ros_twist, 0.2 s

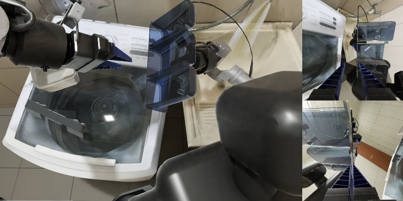R 335 21 508, -18 84 52, 32 55 -77, 7. L 355 140 578, 6 -76 -64, -33 -62 71, 46. Camera 65 175 988, 37 -15 -92, -34 -94 2

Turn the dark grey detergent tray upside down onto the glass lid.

right_twist: {linear: {x: -0.006, y: -0.028, z: -0.057}, angular: {x: -0.73, y: 0.36, z: -0.14}}
right_gripper: {position: 0.000}
left_twist: {linear: {x: 0.094, y: 0.256, z: -0.064}, angular: {x: 0.40, y: -0.11, z: 0.35}}
left_gripper: {position: 0.046}
